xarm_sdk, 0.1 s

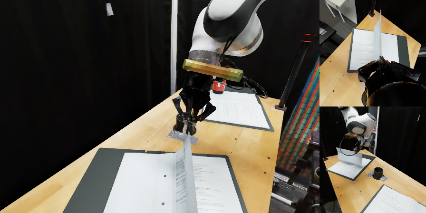R 544 308 173, -13 49 -86, 82 54 18, 2. Camera 358 661 474, 55 -67 -50, -77 -63 -1
arm.set_servo_cartesian([544.0, 308.0, 173.5, 168.0, -28.5, 129.3])
arm.set_gripper_position(16)

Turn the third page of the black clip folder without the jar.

arm.set_servo_cartesian([587.7, 342.9, 178.6, 174.9, -30.1, 126.9])
arm.set_gripper_position(2)
